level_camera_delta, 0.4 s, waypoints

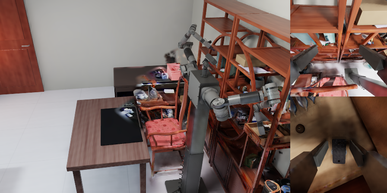R 1028 1386 1722, 39 92 -8, -27 3 -96, 39. L 702 877 2529, 78 62 8, 13 -3 -99, 80. Camera 1428, 0 50 87, 100 0 0

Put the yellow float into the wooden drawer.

R496488501500500500501 L500500500500500500500
